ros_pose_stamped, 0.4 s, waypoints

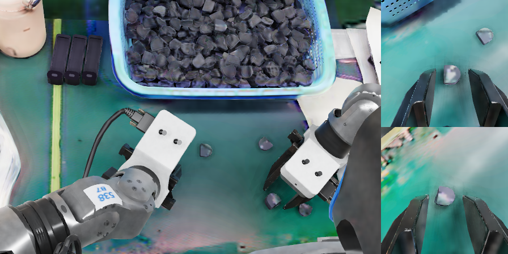R 158 -60 26, -42 42 -80, 72 69 -1, 33. L 208 96 23, 53 -39 -75, -57 -82 1, 33. Camera -4 201 718, 34 -19 -92, -6 -98 18
right_pose: {position: {x: 0.1582, y: -0.0604, z: 0.0255}, orientation: {x: -0.376, y: -0.872, z: -0.117, w: 0.290}}
right_gripper: {position: 0.0329}
left_pose: {position: {x: 0.2084, y: 0.0965, z: 0.0229}, orientation: {x: 0.893, y: -0.280, z: 0.333, w: 0.112}}
left_gripper: {position: 0.0328}

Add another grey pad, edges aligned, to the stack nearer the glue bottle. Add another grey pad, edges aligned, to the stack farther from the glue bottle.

right_pose: {position: {x: 0.1588, y: -0.0611, z: 0.0393}, orientation: {x: -0.373, y: -0.874, z: -0.117, w: 0.289}}
right_gripper: {position: 0.0333}
left_pose: {position: {x: 0.2083, y: 0.0955, z: 0.0368}, orientation: {x: 0.893, y: -0.282, z: 0.333, w: 0.113}}
left_gripper: {position: 0.0342}
